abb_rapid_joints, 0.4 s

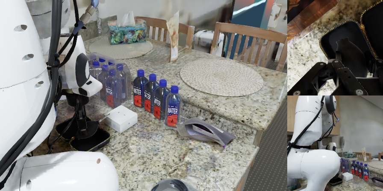R joints 48 5 -5 -143 0 149 81, 347 315 89, 0 -1 -100, 62 79 -1, 45. Camera -96 -276 659, 69 50 -52, 59 -81 0
MoveAbsJ [47.8,5.3,-5.4,-143.3,-0.1,148.8,81.4], vmax, fine, tool0;
g_MoveTo 44.7;

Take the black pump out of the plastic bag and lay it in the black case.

MoveAbsJ [47.2,12.2,-4.6,-142.8,0.8,155.4,80.9], vmax, fine, tool0;
g_MoveTo 5.2;
